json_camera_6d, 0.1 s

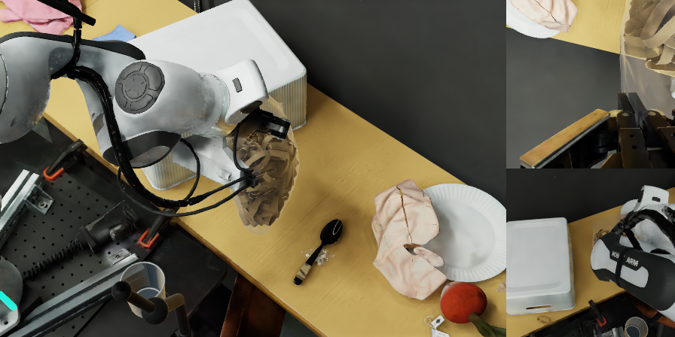R 43 -70 1215, 55 9 83, -77 -32 54, 5. Camera 1287, 0 -57 -82
{"arm": {"position": [0.043, -0.070, 1.215], "rotation": [-0.318, 0.942, 0.105, -0.774, -0.322, 0.545], "gripper": 0.005}}

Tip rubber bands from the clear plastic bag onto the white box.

{"arm": {"position": [0.048, -0.080, 1.200], "rotation": [-0.295, 0.946, 0.136, -0.773, -0.320, 0.548], "gripper": 0.000}}
